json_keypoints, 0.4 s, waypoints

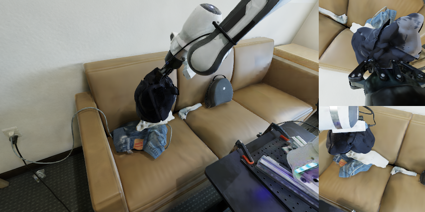R 564 306 463, 40 21 -89, -47 88 0, 49. Camera 43 607 835, 64 -38 -67, -46 -89 6
{"arm": {"points": [516.7, 280.1, 569.9, 580.1, 275.2, 462.5, 548.1, 335.9, 462.8]}}

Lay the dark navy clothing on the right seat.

{"arm": {"points": [501.6, 259.4, 595.7, 554.0, 270.6, 487.4, 540.9, 296.0, 487.4]}}
